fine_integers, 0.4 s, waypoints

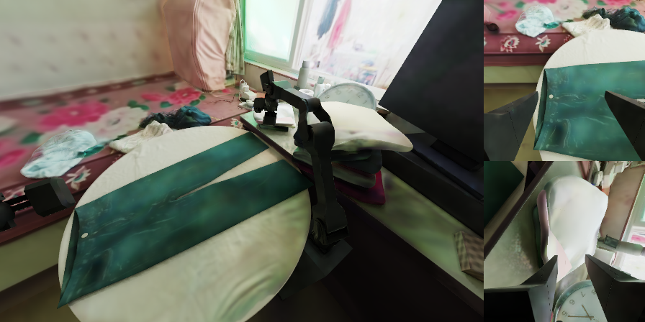R 554 -524 185, 50 -54 -68, 48 -48 74, 34. L 356 307 271, 75 0 -66, 0 -100 0, 86. Camera -19 23 561, 61 -38 -69, -53 -85 0
55407,-52357,18529,21682,8838,3660,3387,35592,30743,27091,28649,85,12891,8600

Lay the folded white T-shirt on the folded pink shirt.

52015,-48772,24515,21711,9381,3849,3368,35593,30749,27163,28639,86,12928,8600
